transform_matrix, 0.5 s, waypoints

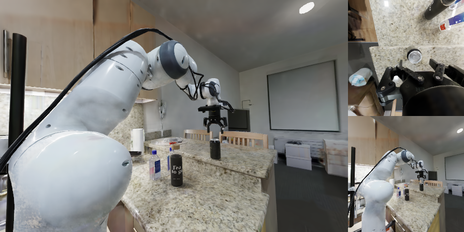R 707 72 280, 0 0 -100, 0 100 0, 87. Camera -14 -266 387, 72 70 2, 70 -71 -4
matrix: -1.000 -0.003 -0.001 0.707 -0.003 1.000 0.003 0.072 0.001 0.003 -1.000 0.280; gripper: 0.087

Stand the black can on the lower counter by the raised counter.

matrix: -1.000 0.001 -0.005 0.708 0.001 1.000 -0.006 0.078 0.005 -0.006 -1.000 0.210
